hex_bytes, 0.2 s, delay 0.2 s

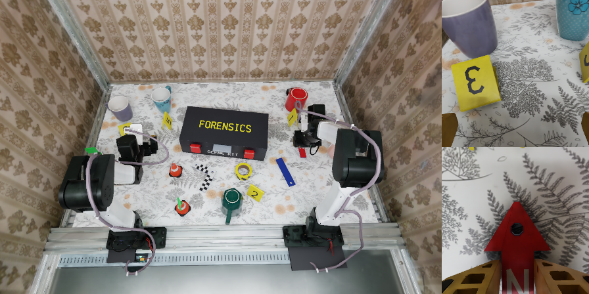R 332 886 541, 0 94 35, 100 -1 1, 23. L -340 837 532, -18 44 88, 98 12 14, 93. Camera 901, -1 86 51, 100 1 0

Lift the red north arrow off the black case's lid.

8058017FB800800800DC2800800800800800800000
